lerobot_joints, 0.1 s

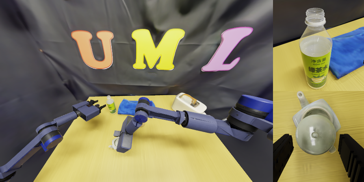R joints 27 95 7 -76 72 70 -7, 534 97 131, 4 41 -91, 100 -9 1, 40. L joints 16 65 -53 -103 -21 41 -17, 749 276 209, 81 -47 -34, -50 -87 0, 81. Base. Camera 359 -1 651, 78 0 -63, 0 -100 0
{"right_j1.pos": 27.1, "right_j2.pos": 94.5, "right_j3.pos": 7.4, "right_j4.pos": -75.6, "right_j5.pos": 72.3, "right_j6.pos": 69.7, "right_j7.pos": -7.2, "right_grip.pos": 48, "left_j1.pos": 16.1, "left_j2.pos": 65.3, "left_j3.pos": -52.8, "left_j4.pos": -102.8, "left_j5.pos": -20.7, "left_j6.pos": 40.7, "left_j7.pos": -16.9, "left_grip.pos": 99, "forward.pos": 0.0, "left.pos": 0.0, "turn_left.pos": 0.0}

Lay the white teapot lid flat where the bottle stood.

{"right_j1.pos": 27.0, "right_j2.pos": 94.9, "right_j3.pos": 7.3, "right_j4.pos": -75.0, "right_j5.pos": 72.2, "right_j6.pos": 69.9, "right_j7.pos": -7.2, "right_grip.pos": 49, "left_j1.pos": 16.1, "left_j2.pos": 65.3, "left_j3.pos": -52.8, "left_j4.pos": -102.8, "left_j5.pos": -20.7, "left_j6.pos": 40.7, "left_j7.pos": -16.9, "left_grip.pos": 100, "forward.pos": 0.0, "left.pos": 0.0, "turn_left.pos": 0.0}
